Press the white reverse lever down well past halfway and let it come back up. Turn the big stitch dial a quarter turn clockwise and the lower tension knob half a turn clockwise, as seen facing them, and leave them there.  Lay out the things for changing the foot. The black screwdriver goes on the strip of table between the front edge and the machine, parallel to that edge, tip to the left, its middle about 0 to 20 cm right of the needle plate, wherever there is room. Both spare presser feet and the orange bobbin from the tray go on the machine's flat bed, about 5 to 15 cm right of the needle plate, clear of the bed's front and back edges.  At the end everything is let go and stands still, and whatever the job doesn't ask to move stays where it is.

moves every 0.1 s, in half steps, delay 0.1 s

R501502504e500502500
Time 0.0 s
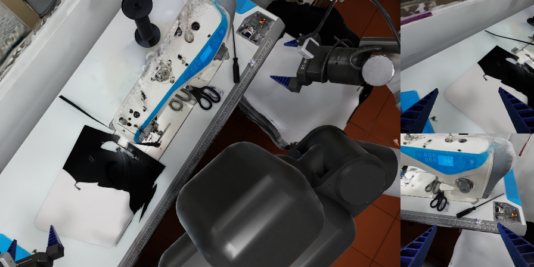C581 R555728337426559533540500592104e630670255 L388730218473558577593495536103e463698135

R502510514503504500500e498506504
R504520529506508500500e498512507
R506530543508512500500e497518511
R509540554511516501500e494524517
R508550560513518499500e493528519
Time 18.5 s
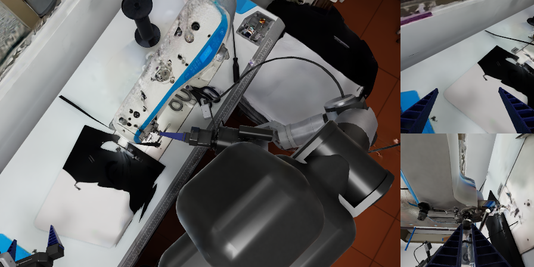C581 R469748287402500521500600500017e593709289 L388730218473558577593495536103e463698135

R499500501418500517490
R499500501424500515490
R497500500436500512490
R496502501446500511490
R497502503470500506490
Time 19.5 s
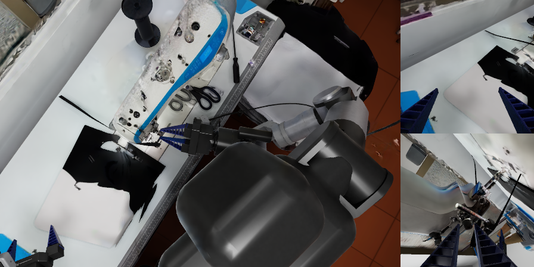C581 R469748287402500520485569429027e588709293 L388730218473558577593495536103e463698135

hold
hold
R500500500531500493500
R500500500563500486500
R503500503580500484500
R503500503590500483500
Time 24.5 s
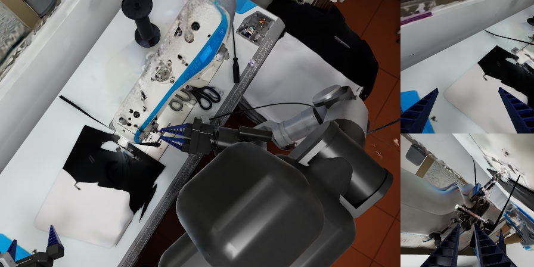C581 R469748287402500520485569429027e588709294 L388730218473558577593495536103e463698135

hold
R506498497
R511498498
R516502497
R513502496
R511502498
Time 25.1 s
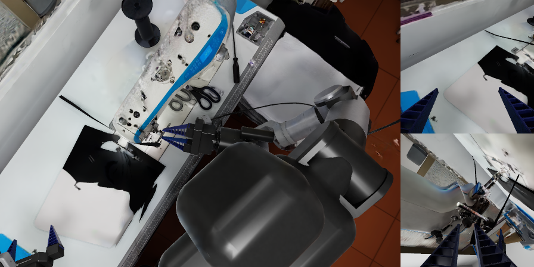C581 R471748287402499520485569430027e589709294 L388730218473558577593495536103e463698135

R511500498
R513500496
R510500496
R510500496
R509500498
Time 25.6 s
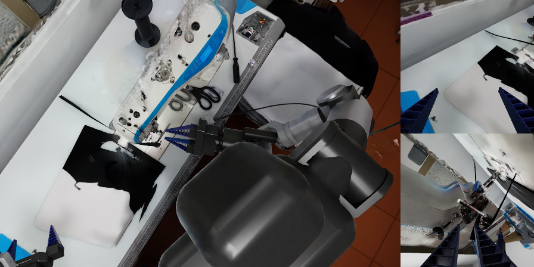C581 R473747286402500520485569429027e591708294 L388730218473558577593495536103e463698135

R507500499
R511490498500500500510
R517482495500500500510
R511488498499500499506
R504498502
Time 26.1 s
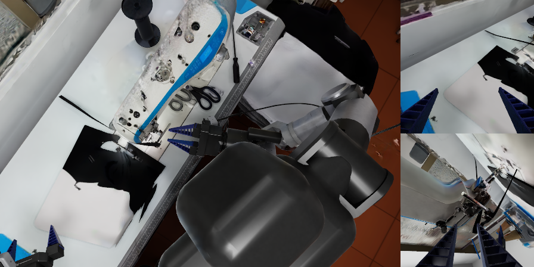C581 R476745285402499520485569429036e593706294 L388730218473558577593495536103e463698135

hold
hold
hold
R503506500503498497500e501496504
R504518499511490488500e502482523
R507534499520478477500e500464548
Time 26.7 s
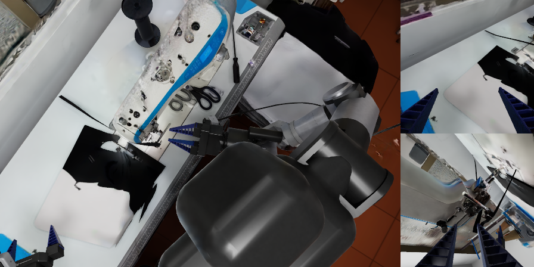C581 R476746286402502518488571430036e594704296 L388730218473558577593495536103e463698135

R517544509528468469500e498444566
R531556526536464459500e499424576
R553564549543464453500e499406576
R574562576547466447500e502390571
R594554604548470443500e507378558
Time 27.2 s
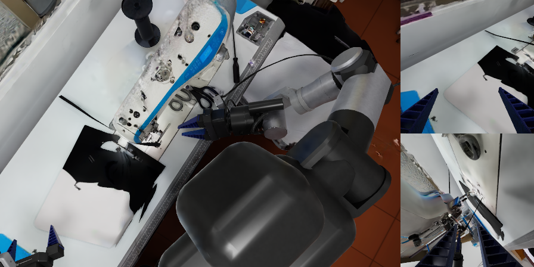C581 R486761293407536496534584458036e594686312 L388730218473558577593495536103e463698135

R610534624548478443500e511374542
R621514636547484444500e516378523
R624494631539492448500e521386505
R616476622533498456500e523402493
R601470597524502464500e520420487
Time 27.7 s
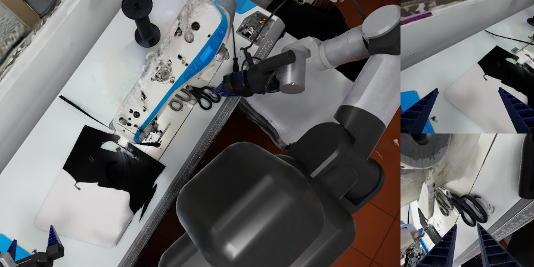C581 R516767326437577506577564496036e598657320 L388730218473558577593495536103e463698135

R577472570518502473500e516444485
R546482539511502485500e512468489
R516492512503500494500e504488496
R503500500
R499500499
